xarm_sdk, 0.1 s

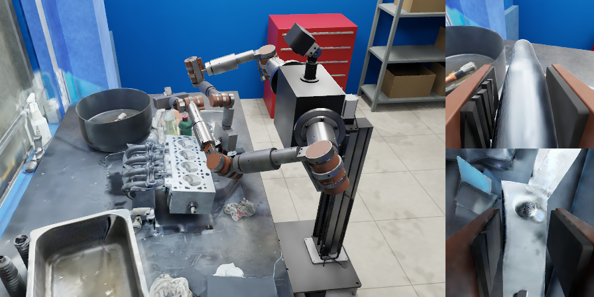R 277 -150 66, 13 4 -99, 35 -94 0, 29. L 522 -277 312, 24 -92 -33, -97 -25 1, 28. Camera 426 1314 1107, -8 -82 -56, -99 10 0
right.set_servo_cartesian([277.3, -150.5, 66.2, 179.8, -7.8, 20.8])
right.set_gripper_position(342)
left.set_servo_cartesian([522.1, -277.4, 312.5, 177.4, -71.0, -72.8])
left.set_gripper_position(332)

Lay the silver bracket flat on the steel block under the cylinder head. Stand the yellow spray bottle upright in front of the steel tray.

right.set_servo_cartesian([275.8, -130.2, 99.2, 179.6, -8.3, 23.2])
right.set_gripper_position(0)
left.set_servo_cartesian([531.2, -274.6, 381.5, 178.7, -71.7, -74.1])
left.set_gripper_position(0)
